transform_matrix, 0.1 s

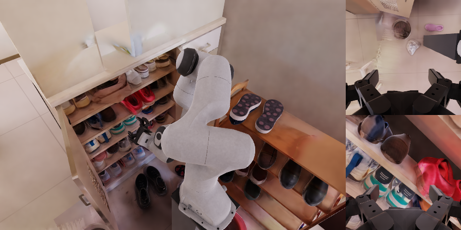R 538 -369 -109, 99 0 -13, 9 -77 64, 85. L 337 305 314, 1 -1 -100, -100 2 -1, 85. Camera -192 0 862, 49 -45 -75, -68 -74 0
right matrix: 0.103 0.087 0.991 0.538 0.642 -0.767 0.000 -0.369 0.760 0.636 -0.135 -0.109; gripper: 0.085
left matrix: -0.016 -1.000 0.006 0.337 -1.000 0.016 -0.007 0.305 0.007 -0.006 -1.000 0.314; gripper: 0.085

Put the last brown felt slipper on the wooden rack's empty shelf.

right matrix: 0.115 0.095 0.989 0.555 0.505 -0.863 0.024 -0.356 0.855 0.497 -0.148 -0.102
